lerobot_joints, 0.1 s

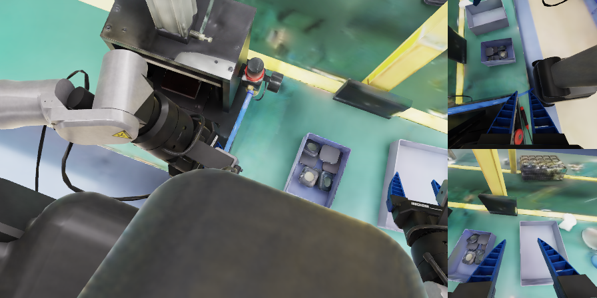R joints 34 -30 -12 -132 -44 44 -103, 303 -335 145, 74 11 -66, 15 -99 0, 70. L joints -24 57 -42 -137 -112 -69 -58, 189 42 171, -9 -57 -82, -99 14 1, 23. Camera 121 7 916, 14 5 -99, 35 -94 0
{"right_j1.pos": 33.7, "right_j2.pos": -29.6, "right_j3.pos": -12.5, "right_j4.pos": -131.9, "right_j5.pos": -43.9, "right_j6.pos": 44.0, "right_j7.pos": -102.7, "right_grip.pos": 69, "left_j1.pos": -24.4, "left_j2.pos": 56.7, "left_j3.pos": -42.0, "left_j4.pos": -136.8, "left_j5.pos": -112.1, "left_j6.pos": -68.5, "left_j7.pos": -57.5, "left_grip.pos": 23}

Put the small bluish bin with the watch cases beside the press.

{"right_j1.pos": 35.5, "right_j2.pos": -30.3, "right_j3.pos": -14.1, "right_j4.pos": -134.6, "right_j5.pos": -44.9, "right_j6.pos": 45.0, "right_j7.pos": -101.7, "right_grip.pos": 100, "left_j1.pos": -28.0, "left_j2.pos": 44.7, "left_j3.pos": -48.6, "left_j4.pos": -133.0, "left_j5.pos": -122.2, "left_j6.pos": -70.8, "left_j7.pos": -64.2, "left_grip.pos": 24}
